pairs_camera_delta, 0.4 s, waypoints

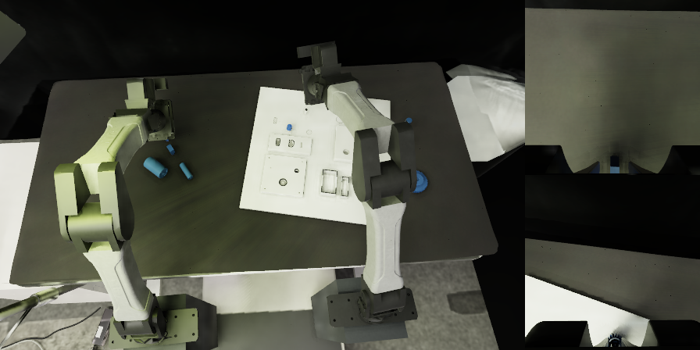R 140 -219 1009, -11 -30 95, 98 -19 6, 13. L -269 -109 979, -3 -18 98, 100 -8 1, 32. Camera 877, -1 -40 -92

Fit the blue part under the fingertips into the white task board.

R: position x=+0 y=+6 z=+6 rotation rx=-1.3 ry=+0.1 rz=+0.0 grip=-13 | L: position x=+0 y=+0 z=-1 rotation rx=+0.0 ry=+0.2 rz=+0.0 grip=-1
